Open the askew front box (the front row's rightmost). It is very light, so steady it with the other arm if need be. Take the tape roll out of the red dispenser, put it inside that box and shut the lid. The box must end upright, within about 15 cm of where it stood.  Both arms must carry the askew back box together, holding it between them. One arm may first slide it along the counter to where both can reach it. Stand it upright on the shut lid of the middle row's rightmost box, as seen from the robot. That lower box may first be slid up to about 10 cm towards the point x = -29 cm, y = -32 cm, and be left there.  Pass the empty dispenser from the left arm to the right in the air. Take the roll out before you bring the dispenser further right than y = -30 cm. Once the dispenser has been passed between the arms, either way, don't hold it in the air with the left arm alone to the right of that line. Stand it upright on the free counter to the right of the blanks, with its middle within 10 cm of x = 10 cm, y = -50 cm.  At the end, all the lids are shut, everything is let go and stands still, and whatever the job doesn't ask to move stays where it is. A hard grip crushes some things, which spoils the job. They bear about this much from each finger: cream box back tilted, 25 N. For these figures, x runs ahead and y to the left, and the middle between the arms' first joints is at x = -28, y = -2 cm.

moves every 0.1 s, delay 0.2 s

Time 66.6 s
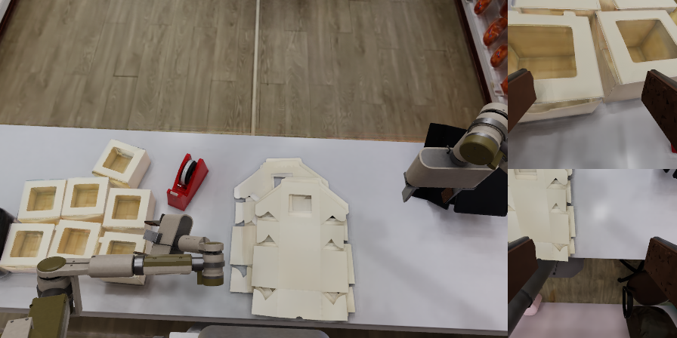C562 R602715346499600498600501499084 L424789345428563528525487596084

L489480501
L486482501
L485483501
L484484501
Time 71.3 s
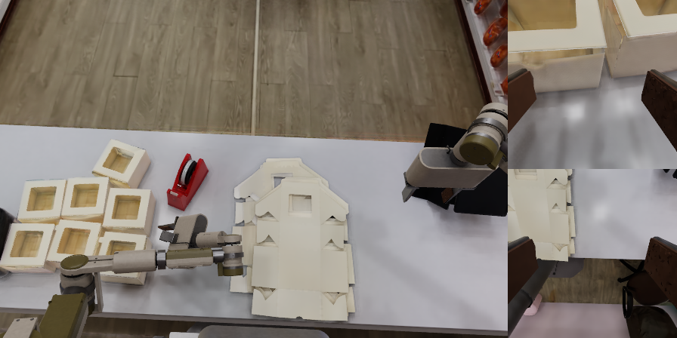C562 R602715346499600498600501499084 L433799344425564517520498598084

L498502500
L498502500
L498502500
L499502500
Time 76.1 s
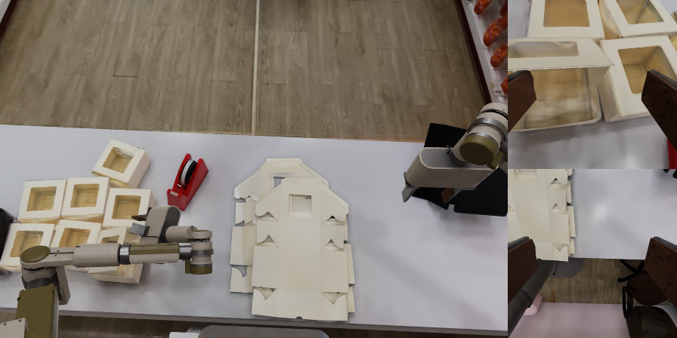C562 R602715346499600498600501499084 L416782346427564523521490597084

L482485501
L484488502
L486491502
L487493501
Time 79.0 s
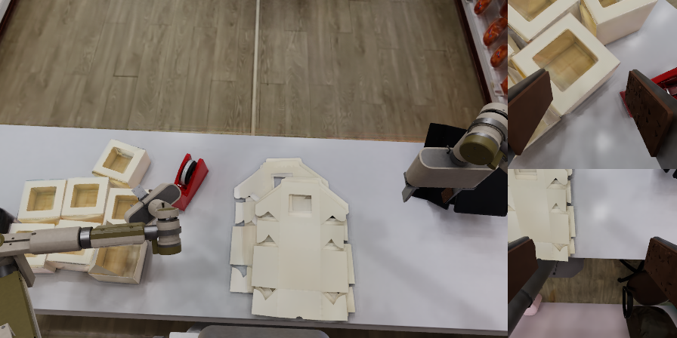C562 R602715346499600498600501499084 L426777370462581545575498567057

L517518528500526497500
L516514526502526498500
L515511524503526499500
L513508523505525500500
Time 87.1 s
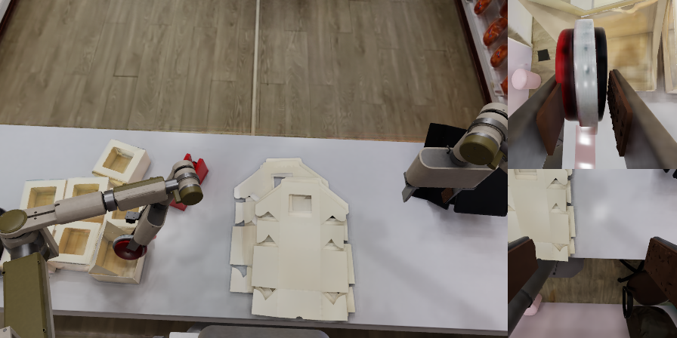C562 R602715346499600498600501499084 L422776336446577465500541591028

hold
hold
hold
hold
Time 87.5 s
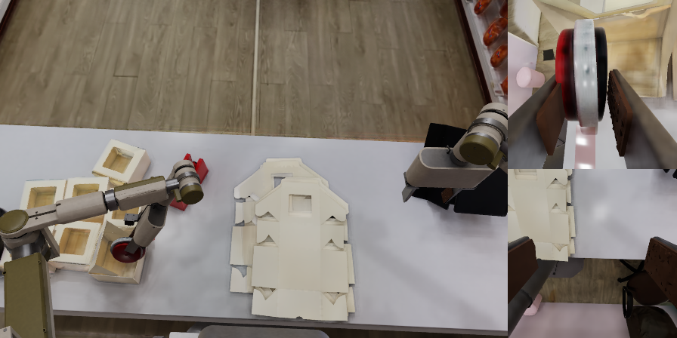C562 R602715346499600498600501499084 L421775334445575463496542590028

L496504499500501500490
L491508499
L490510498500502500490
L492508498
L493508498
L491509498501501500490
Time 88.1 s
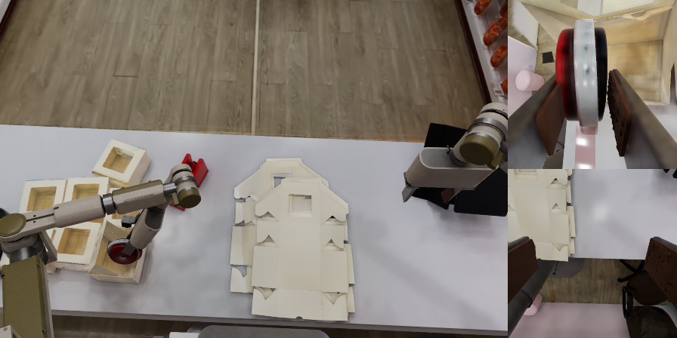C562 R602715346499600498600501499084 L418778334444575464498543590028

L490510498
L491510498
L491510498502501500490
L491511498503501500490
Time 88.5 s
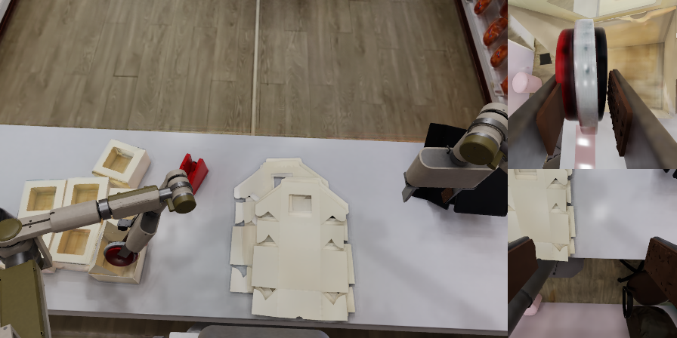C562 R602715346499600498600501499084 L414782333444575465499542591028

L491512497503500500490
L492511498503500500490
L492511498
L493512498502500500490
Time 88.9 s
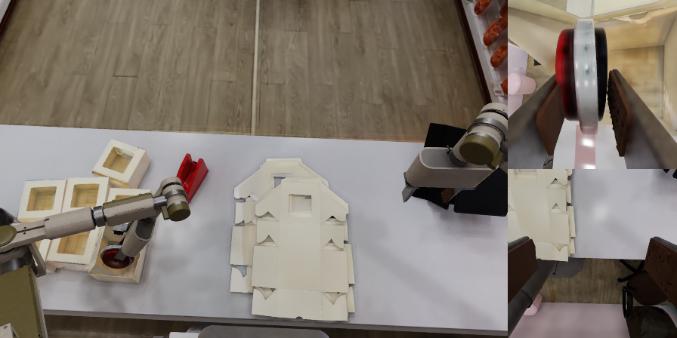C562 R602715346499600498600501499084 L411786333444577469500538593028

L493512498
L494510498501500500490
L495510498
L494512498
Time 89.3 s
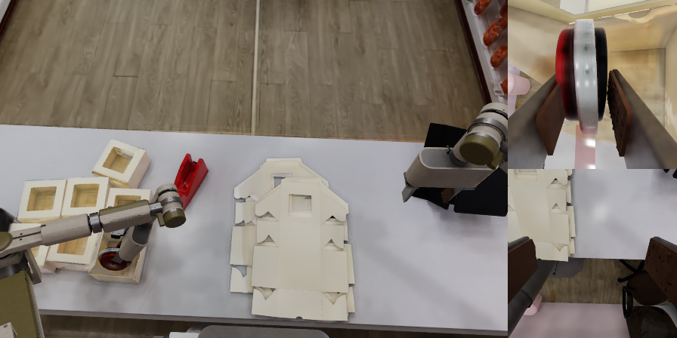C562 R602715346499600498600501499084 L408791332444577471500535594028

L494513499
L496509499
L496509499
L495512499
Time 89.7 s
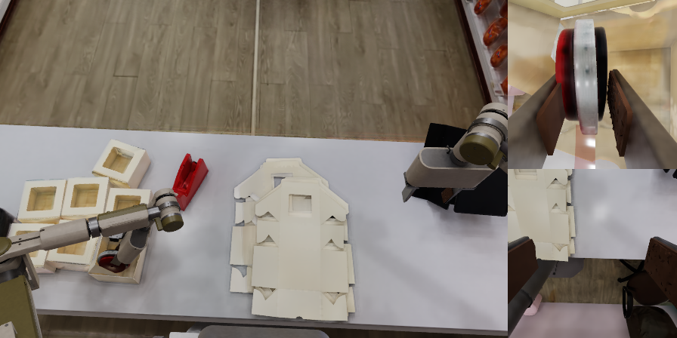C562 R602715346499600498600501499084 L406796332444578471500535594028

L496509499
L497509499
L496511499
L496510498
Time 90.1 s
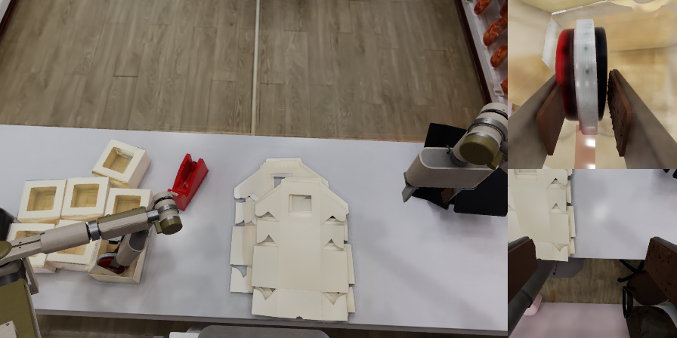C562 R602715346499600498600501499084 L404800331444578471500535594028

L497507499
L497506499
L497506499
L498504500
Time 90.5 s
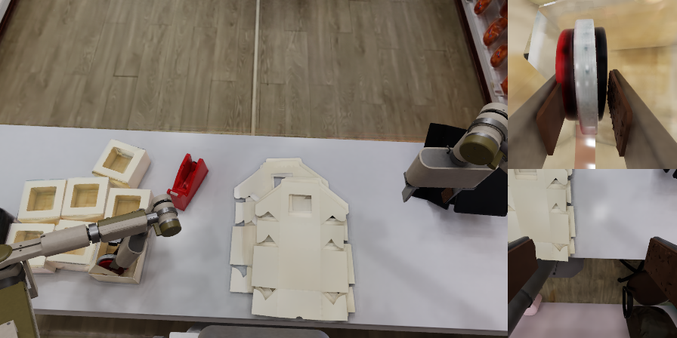C562 R602715346499600498600501499084 L403803331444578471500535594028

hold
L500500500501500500516
L500500500501500500516
L500500499500500500507
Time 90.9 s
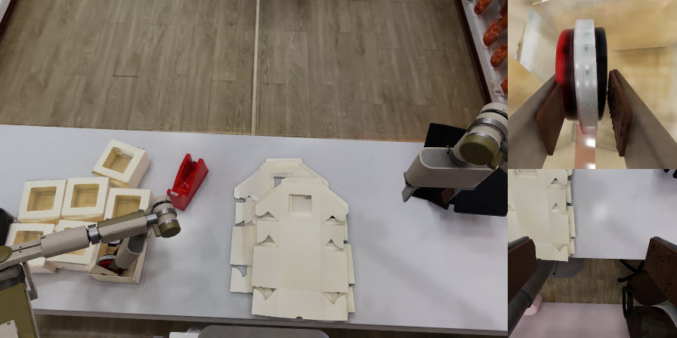C562 R602715346499600498600501499084 L402805331444578471500535594033

hold
hold
hold
hold
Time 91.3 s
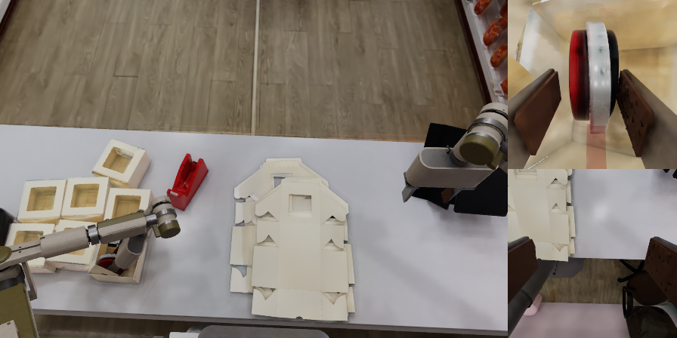C562 R602715346499600498600501499084 L402805331444578472500534594044

hold
L504492501
L507483502
L509479503
L509478503
L512473503
L514469503
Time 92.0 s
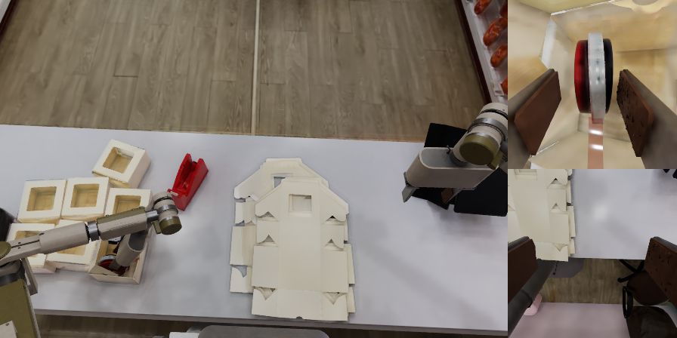C562 R602715346499600498600501499084 L405798331444578471500534594044

L516463504
L517458504
L502456502
L486455499
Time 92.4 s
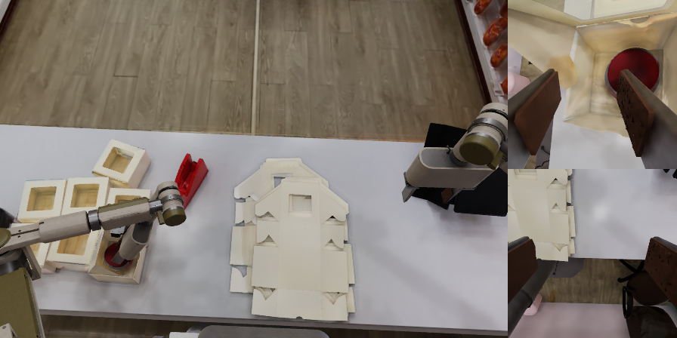C562 R602715346499600498600501499084 L411784332444578471499535594044

L483462498
L486471499
L492485500
L498496500
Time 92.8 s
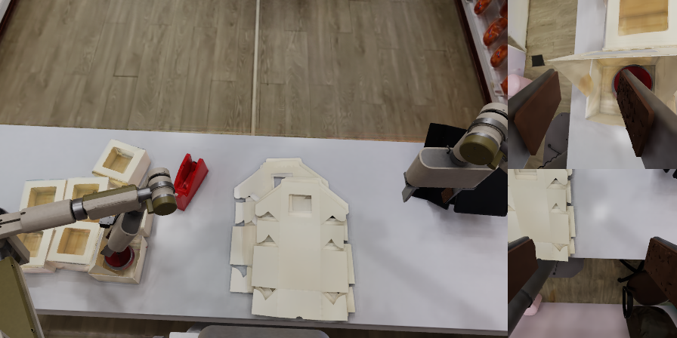C562 R602715346499600498600501499084 L407767332444578472500534594044

hold
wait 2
L494497501
L489494501
L487493500
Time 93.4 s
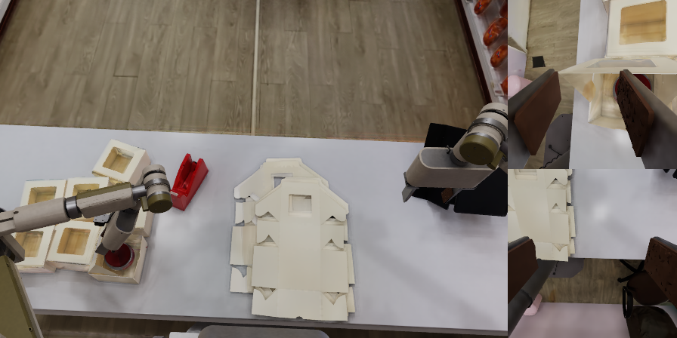C562 R602715346499600498600501499084 L405765332444578472500534594044

L490495500
L489499501
L487502501
L486502500
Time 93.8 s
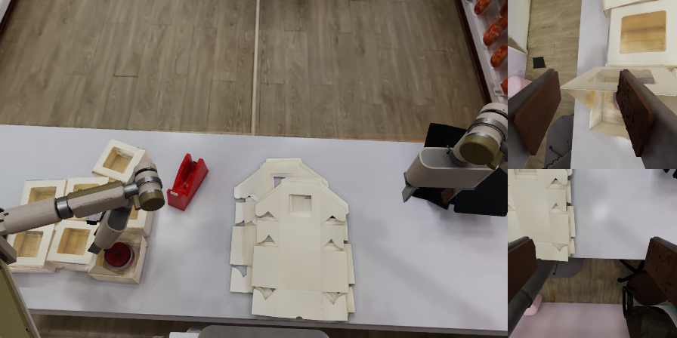C562 R602715346499600498600501499084 L401763332444578472500534594044

L491501500
L498506500
L503512500
L504514499
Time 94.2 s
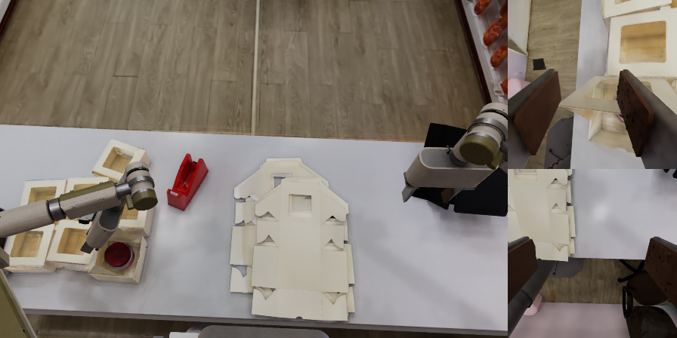C562 R602715346499600498600501499084 L397763333444578472500534594044

L503511499
L507508500
L511508500
L512509499
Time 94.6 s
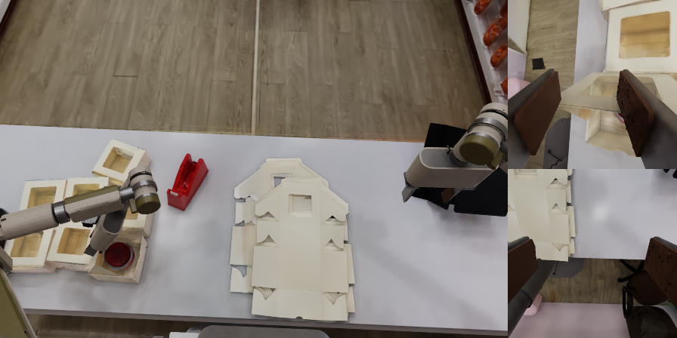C562 R602715346499600498600501499084 L398768332444578471500535594044

L511508499
L510508499
L510509500
L511510500
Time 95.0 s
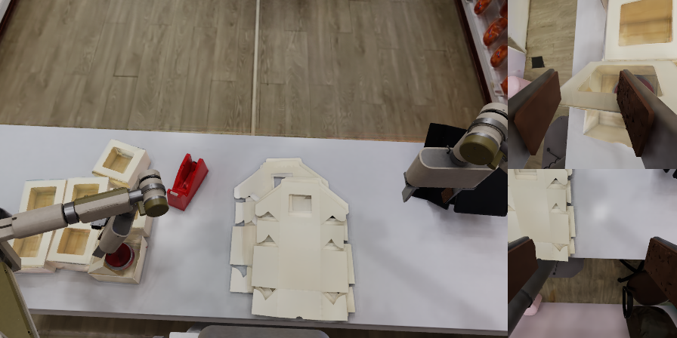C562 R602715346499600498600501499084 L402771332444578471500535594044

L510509499
L509510499
L509511499
L509512499
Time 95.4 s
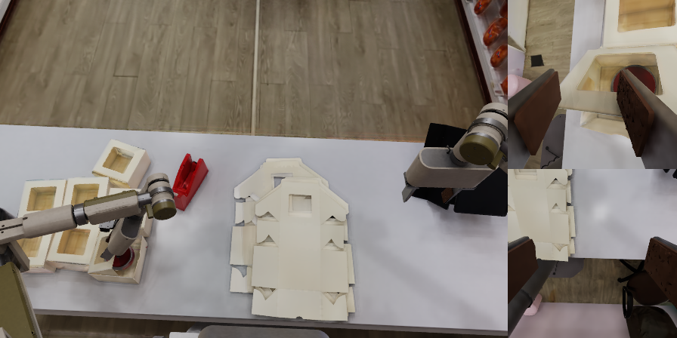C562 R602715346499600498600501499084 L406775332444578471500535594044

L508511500
L507511500
L506513499
L506514499
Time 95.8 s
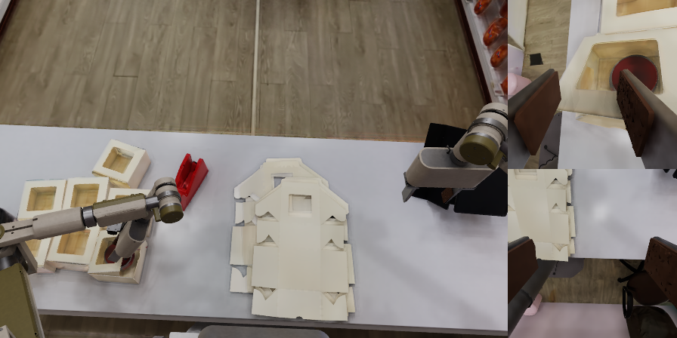C562 R602715346499600498600501499084 L410780331444578471500535594044

L505512499
L504512499
L504513500
L503514500
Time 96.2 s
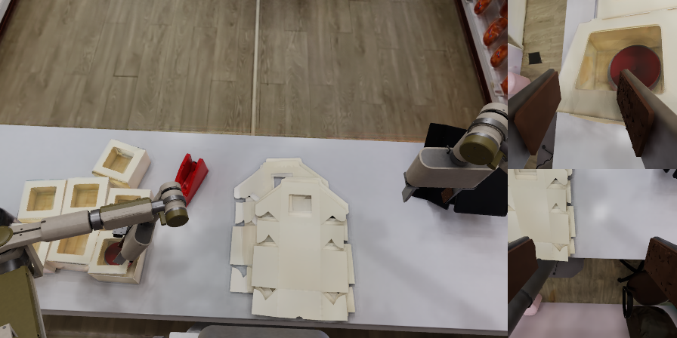C562 R602715346499600498600501499084 L412785331444578471500534594044

L503513500
L502511499
L501509499
L500508500
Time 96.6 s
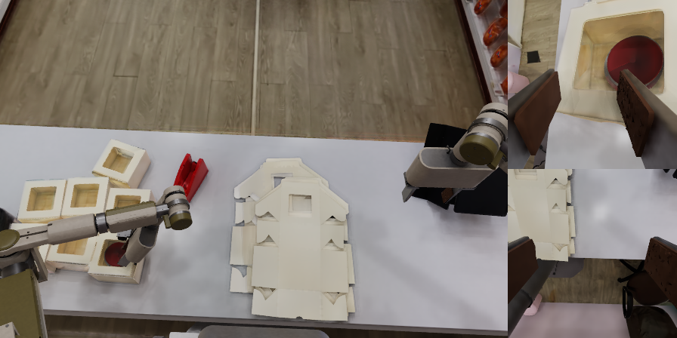C562 R602715346499600498600501499084 L413791331444578471500534594044

L500507500
L500504500
hold
L500491500500501500506
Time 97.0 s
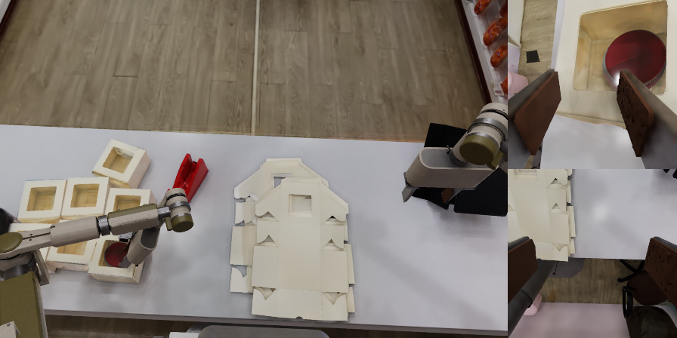C562 R602715346499600498600501499084 L413794331444578471500534594044

L500482500500501500506
L504477509500505499512
L508475518501509498510
L512467527502514497518
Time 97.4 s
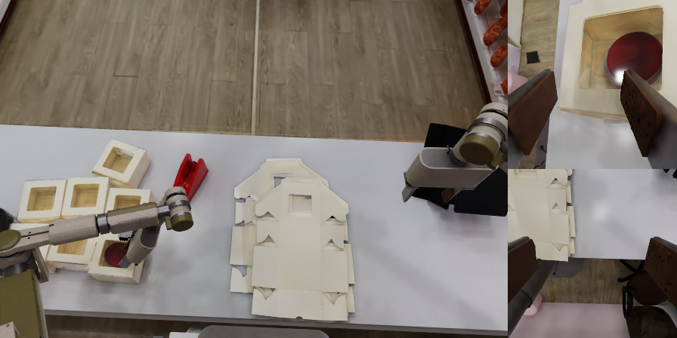C562 R602715346499600498600501499084 L414789332444578472502535594053

L515460534502517497515
L514464530502515497514
L511471524502512497510
L506484513501506499500
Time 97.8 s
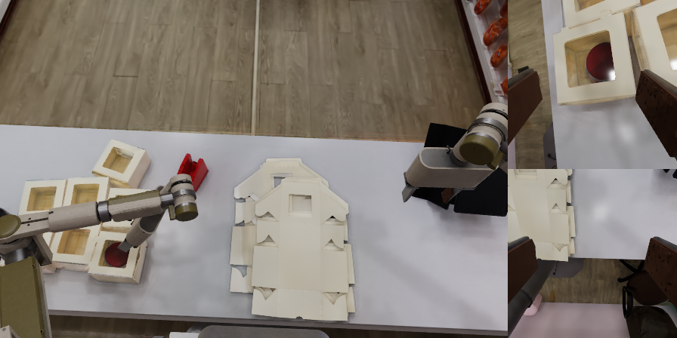C562 R602715346499600498600501499084 L419775343443581486523532592078

L502495503
hold
hold
hold
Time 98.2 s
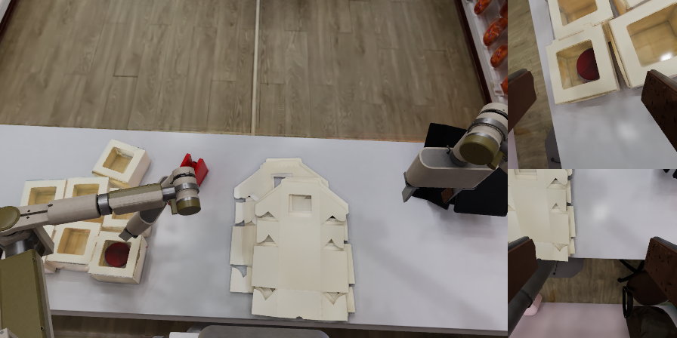C562 R602715346499600498600501499084 L421770348443582491531531590084

L500501501500501499500
L502505503499503498500
L504509506499505496500
L506513509498507493500
L507516511498510491500
L508518514498512490500
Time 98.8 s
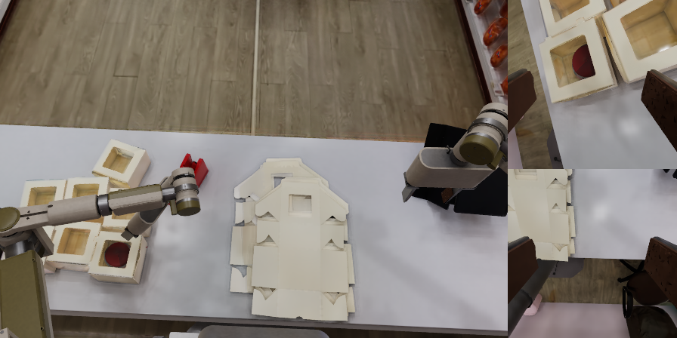C562 R602715346499600498600501499084 L423772349447584493537531587084

L509519516498514489500
L511520519499517489500
L511520522500519489500
L512519524501521489500
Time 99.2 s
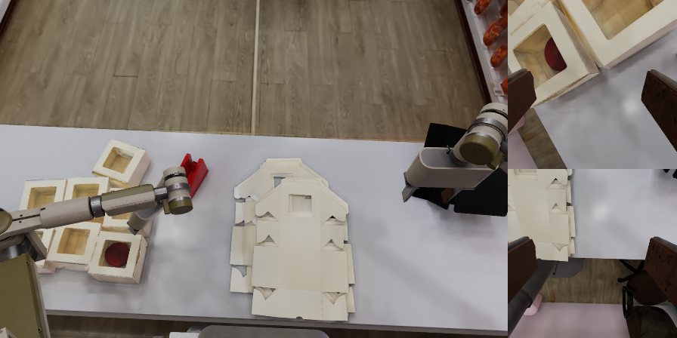C562 R602715346499600498600501499084 L428780355460591499558527577084

L512517526502522489500
L512515527504523490500
L512513528505524491500
L511510528506525493500
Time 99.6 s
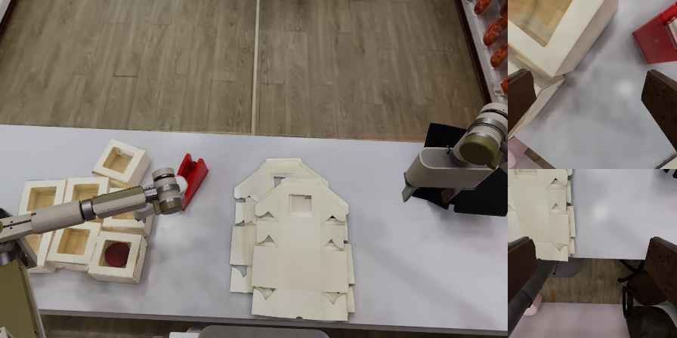C562 R602715346499600498600501499084 L434788366477597511584514553084

L510507528508525494500
L510504527508525495500
L508502525509524497500
L508500523510523498500
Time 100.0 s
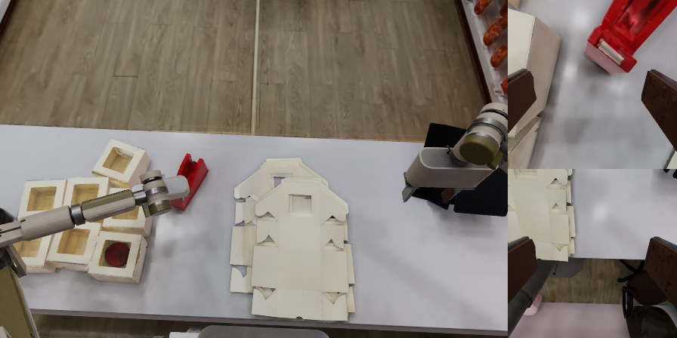C562 R602715346499600498600501499084 L440792378496597526598500518084

L506499521509521499500
L505497518509519499500
L505496515509517500500
L503497513508515501500
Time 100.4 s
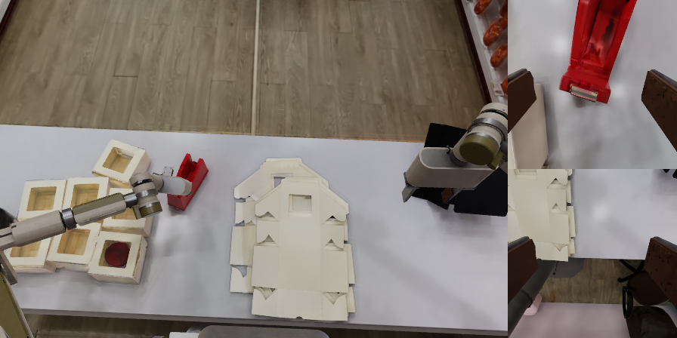C562 R602715346499600498600501499084 L445791388510592538599496484084

L503496510506512501500
L501497507505508500500
L501498504503505500500
hold
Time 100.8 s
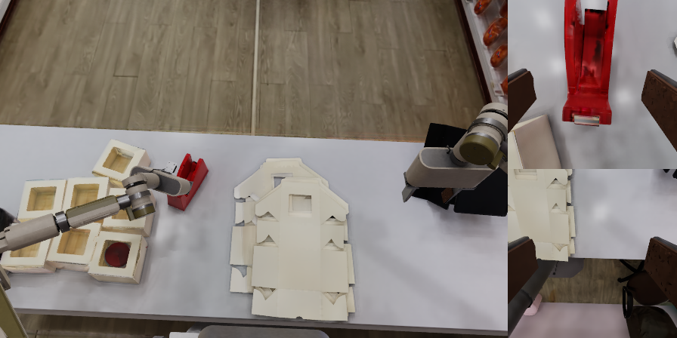C562 R602715346499600498600501499084 L447790393518588544593499464084

hold
hold
hold
hold
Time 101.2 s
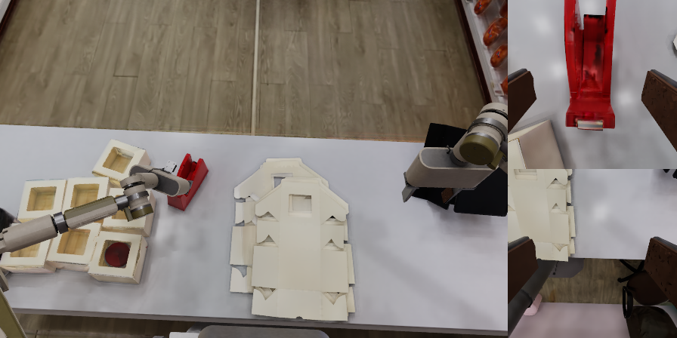C562 R602715346499600498600501499084 L447790393519587545592500461084

L500504500
L501508501
L501506501
L501505500
L500506500
L500506501
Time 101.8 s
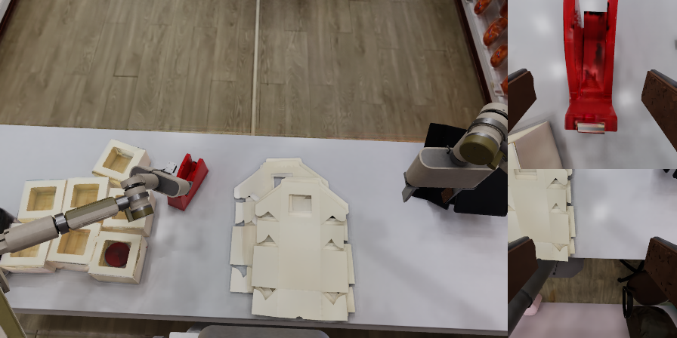C562 R602715346499600498600501499084 L446792394519587545592500461084

L500506501
L501505500
L501505500
L501504500
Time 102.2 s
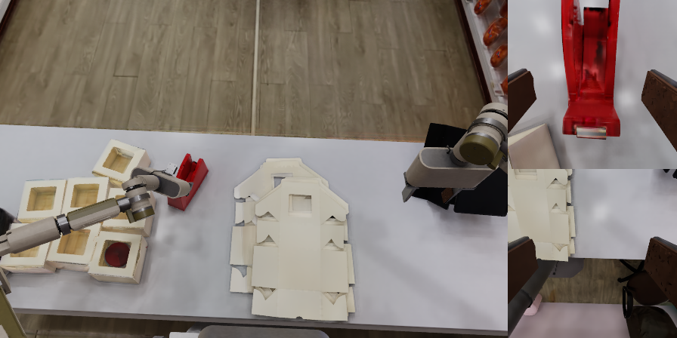C562 R602715346499600498600501499084 L446794394519587545592500461084

L500504500
L500504500
L500504501
L501503501
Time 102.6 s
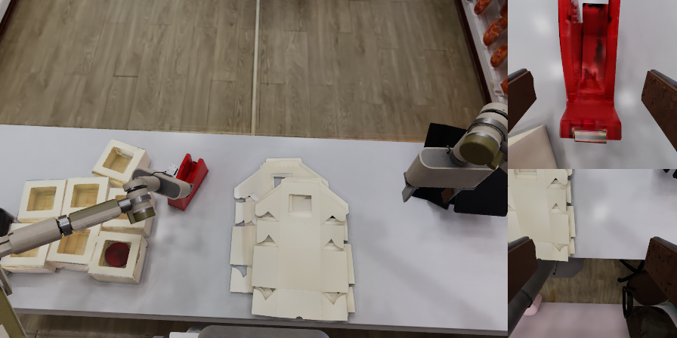C562 R602715346499600498600501499084 L447796394519587545592500461084

L500503500
L500502500
L500502500
L500502500
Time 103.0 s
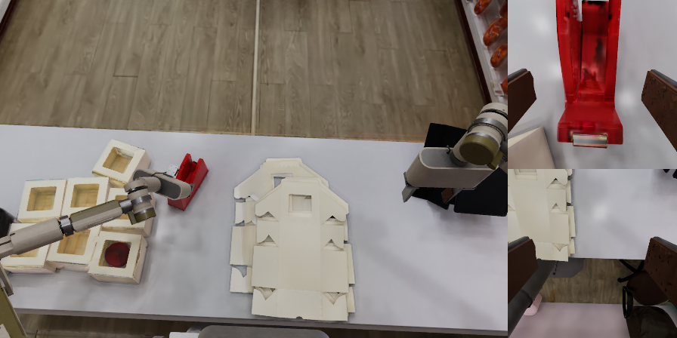C562 R602715346499600498600501499084 L447797394519587545592500461084

L501502500
L501502501
L500502500
L500502500
